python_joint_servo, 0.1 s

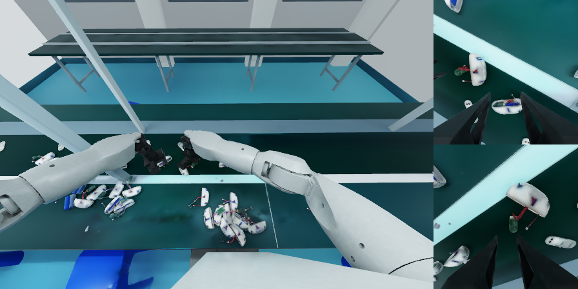R joints -54 -1 81 61 34 -2 78, 552 191 69, -3 3 -100, 54 84 1, 34. L joints 54 66 -83 -88 -24 -41 53, 512 366 91, -8 -24 -97, -44 88 -18, 55. Torso joints -250. Base. Head 0 54. Camera 160 59 791, 58 0 -81, 0 -100 0
right.servo_j([-0.940, -0.024, 1.413, 1.058, 0.585, -0.041, 1.365])
right.gripper.move(0.034)
left.servo_j([0.942, 1.145, -1.444, -1.540, -0.422, -0.708, 0.931])
left.gripper.move(0.055)
torso.move(-0.250)
base.move(0.000, 0.000, 0.000)
head.move(0.000, 0.949)

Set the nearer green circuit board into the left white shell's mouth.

right.servo_j([-0.951, -0.006, 1.432, 1.028, 0.571, -0.037, 1.354])
right.gripper.move(0.035)
left.gripper.move(0.056)
head.move(0.000, 0.951)
